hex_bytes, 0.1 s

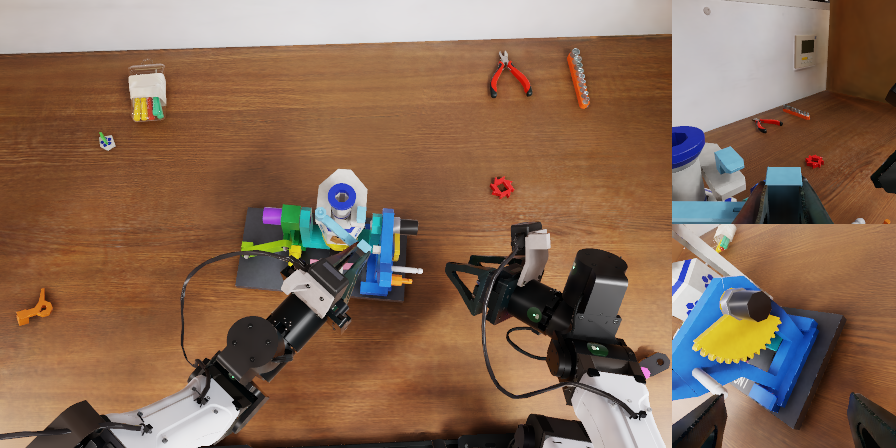R 192 772 236, -67 44 60, 72 59 37, 61. L 34 693 228, 68 -4 73, 74 1 -68, 15. Camera 906, 1 93 36, 100 -1 0

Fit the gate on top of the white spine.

80080080080080080059080580482687D80C805FFF
